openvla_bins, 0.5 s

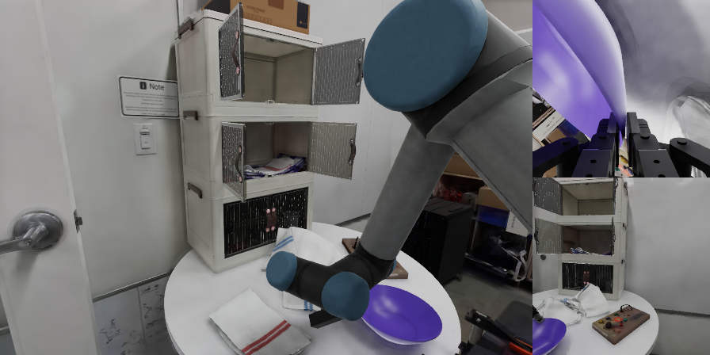R 232 323 686, 70 46 54, -71 55 45, 5. Camera 538, 1 -97 -23

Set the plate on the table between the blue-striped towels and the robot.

128 131 129 128 128 128 0
